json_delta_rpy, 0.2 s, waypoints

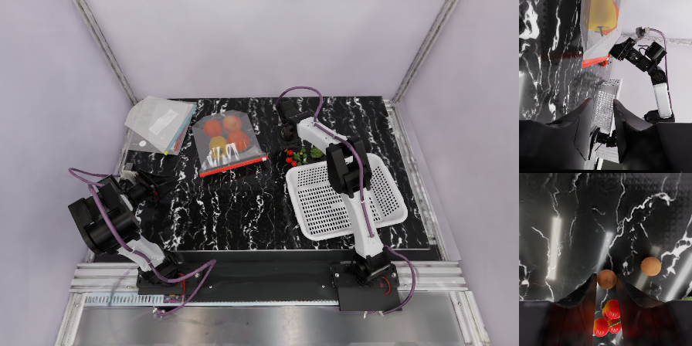R 491 -79 21, 44 13 -89, 29 -96 0, 23. L 295 321 103, 75 -61 -24, 19 -14 97, 26. Camera -176 13 948, 51 1 -86, 0 -100 -1

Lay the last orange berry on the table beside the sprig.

{"right": {"position": {"x": 10.5, "y": 1.7, "z": 0.8}, "rotation": {"roll": 0.9, "pitch": -2.1, "yaw": -1.0}, "grip": 0.40}, "left": {"position": {"x": -0.1, "y": -0.1, "z": 0.0}, "rotation": {"roll": -0.1, "pitch": 0.0, "yaw": 0.0}}}
